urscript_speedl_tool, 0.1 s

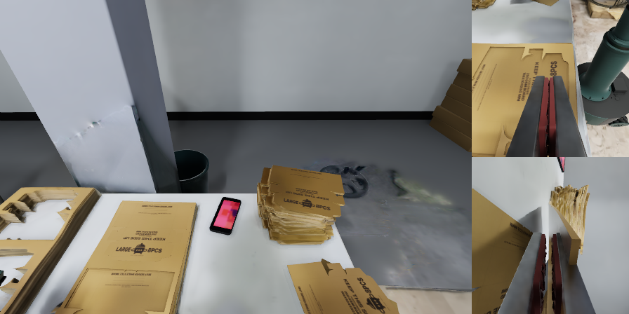R 186 583 123, -14 28 95, -1 -96 29, 3. L -400 487 152, 84 55 3, 3 0 -100, 0. Base. Camera 682, 0 58 81, 100 0 0

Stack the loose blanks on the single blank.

speedl(in_tool([-0.048, -0.020, -0.020, 0.09, -0.16, 0.00]), a=5) # right
rq_move(255) # right
speedl(in_tool([0.000, 0.000, 0.000, 0.00, 0.00, 0.00]), a=5) # left
rq_move(255) # left
set_base([0.000, 0.000, 0.00])
